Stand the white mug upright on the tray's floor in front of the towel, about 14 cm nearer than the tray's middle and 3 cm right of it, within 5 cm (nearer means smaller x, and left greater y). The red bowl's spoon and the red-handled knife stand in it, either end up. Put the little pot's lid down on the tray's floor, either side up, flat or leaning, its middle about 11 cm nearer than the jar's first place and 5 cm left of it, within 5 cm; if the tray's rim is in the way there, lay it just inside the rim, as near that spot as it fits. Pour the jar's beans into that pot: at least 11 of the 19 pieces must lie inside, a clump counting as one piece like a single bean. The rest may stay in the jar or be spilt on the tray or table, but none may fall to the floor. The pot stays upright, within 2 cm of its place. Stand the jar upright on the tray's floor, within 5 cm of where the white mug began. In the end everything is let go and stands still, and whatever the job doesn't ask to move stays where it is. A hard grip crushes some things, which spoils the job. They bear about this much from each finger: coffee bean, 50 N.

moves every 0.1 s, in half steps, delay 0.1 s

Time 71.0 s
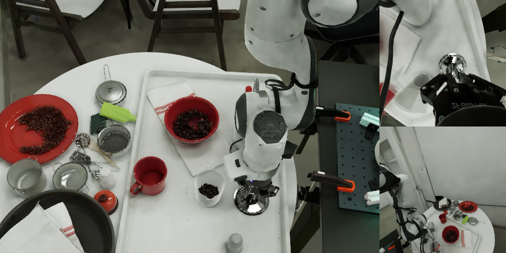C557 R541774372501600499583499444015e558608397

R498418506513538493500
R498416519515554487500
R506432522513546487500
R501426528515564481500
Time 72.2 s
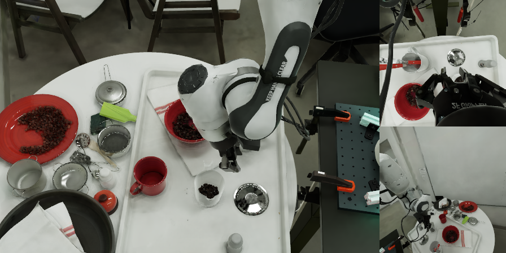C557 R529749385536593492476501403046e572592403

R444502527476614469500e489558567
R441506527472614471500
R440508529470614474500
R440508529467614477500
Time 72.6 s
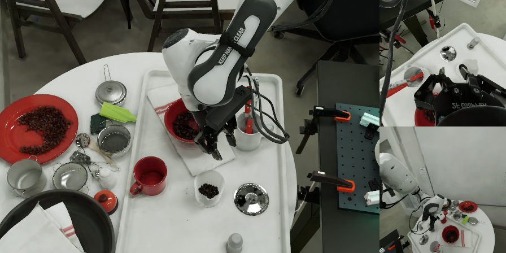C557 R522747390535585462427500432050e573597413

R443512522468604483500
R447512512467596487500
R458516498473574492500
R466520491480558497500
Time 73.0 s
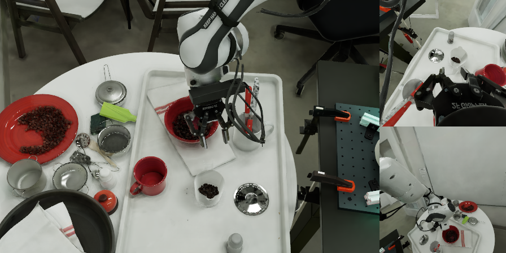C557 R516748396515575436403500476050e576603424

R474518488488536499500
R480514487496522499500e495512504
R486510489498512499500
R487506490500508500500
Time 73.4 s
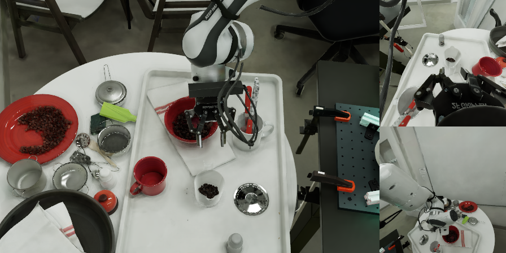C557 R513750395505570429400500493050e579607429

R489506494502506501500
R489506494502506501500
R494508495
R498506496
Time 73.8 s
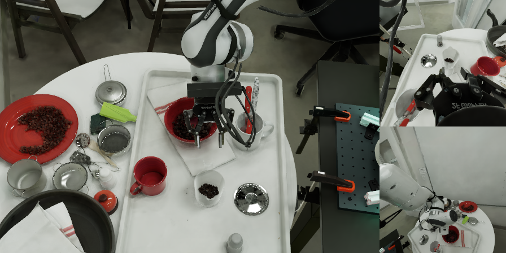C557 R512750395503570429400500496050e578607428

R503506500
R506504502
R505502504
R505500504
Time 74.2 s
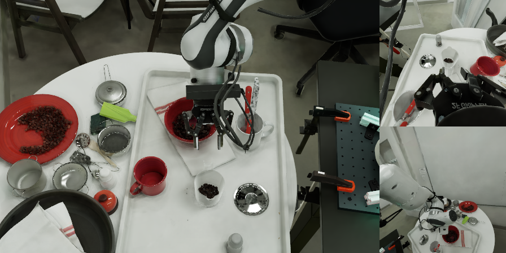C557 R511750394502571429400500497050e578607428

hold
hold
hold
hold
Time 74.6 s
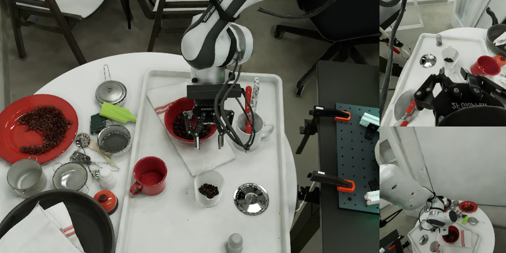C557 R512751394502571429400500497050e578607428

hold
R502516491500502500500
R503534482501506498500
R504552472501506498500
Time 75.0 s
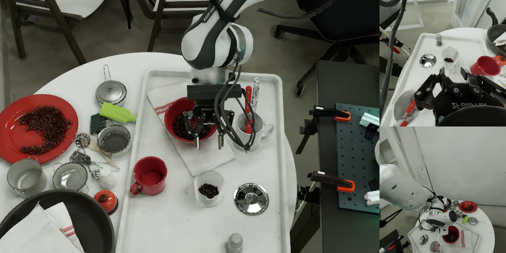C557 R512751394502571429400500497050e577608428

R501568466498506499500
R500566467
R496562472
R492542484
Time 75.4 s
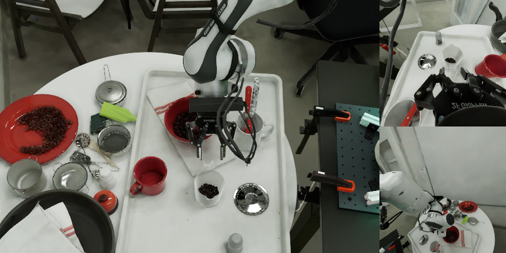C557 R514759389501571430400501499050e575612428

R486526495
R484512501
R483506502
R486506502
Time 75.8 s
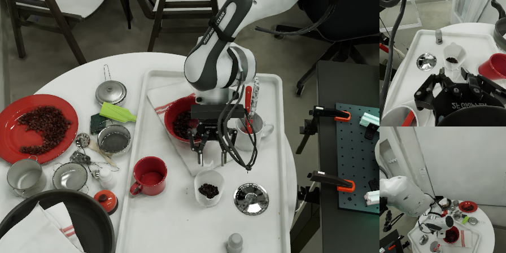C557 R514762388501571429400501500050e574615429

R487506500
R488506499
R491504498
R496502499
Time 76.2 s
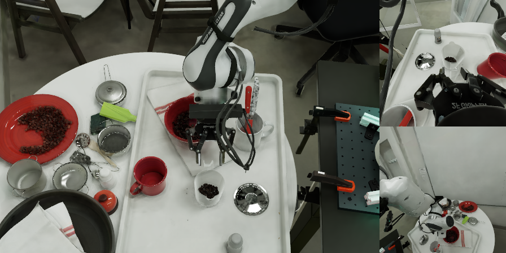C557 R513763388500571429400500500050e574616429

R498500499
hold
hold
R501496498
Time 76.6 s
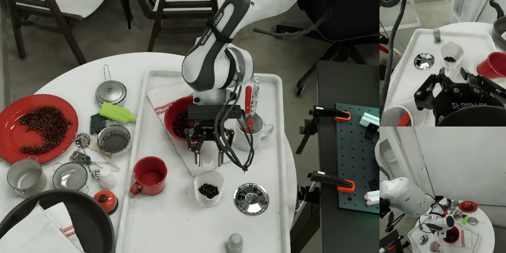C557 R512763388500571429400500500050e573617429

R501496498
R501496498
R501496498
R501496498
R501496498
R501496498
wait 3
R502498501500500500460
R502498501500500500460
R502498501500500500460
